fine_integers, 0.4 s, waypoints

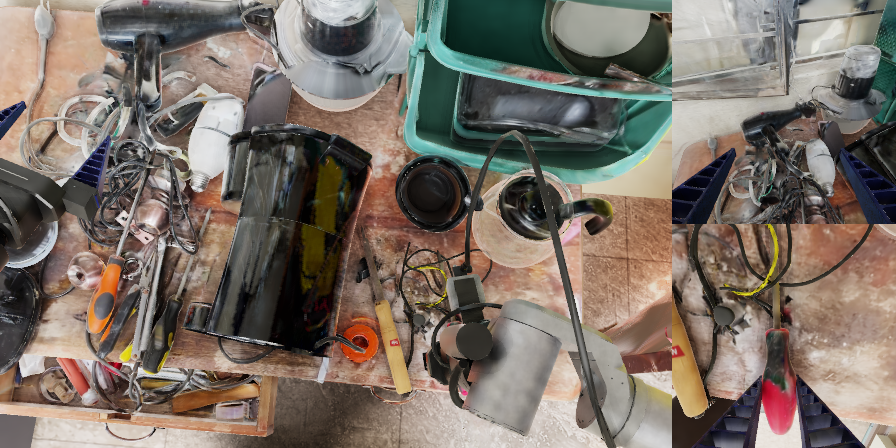R 253 -180 20, 13 4 -99, 25 -97 0, 33. L 436 322 285, 92 -25 -30, -28 -96 -4, 103. Camera 185 -10 951, 25 3 -97, 11 -99 0
25284,-18024,2045,-30889,-3963,-2162,3270,43627,32166,28547,23992,-3706,17740,10340

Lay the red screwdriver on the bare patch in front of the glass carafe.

25302,-19272,2471,-30907,-3930,-2148,1862,43627,32166,28547,23992,-3706,17740,10340
